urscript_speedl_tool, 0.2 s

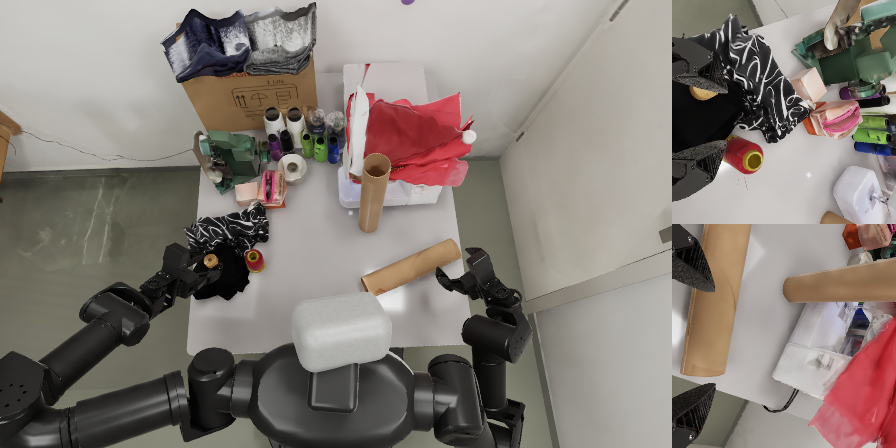R 334 1168 313, -28 69 67, 85 -15 51, 92. L -360 1169 304, 32 74 59, 88 0 -48, 52. Camera 1337, 0 94 33, 100 0 0

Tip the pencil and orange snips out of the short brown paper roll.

speedl(in_tool([0.000, -0.040, 0.032, 0.28, -0.24, -0.59]), a=5) # right
rq_move(0) # right
speedl(in_tool([0.000, 0.000, 0.000, 0.00, 0.00, 0.00]), a=5) # left
rq_move(109) # left
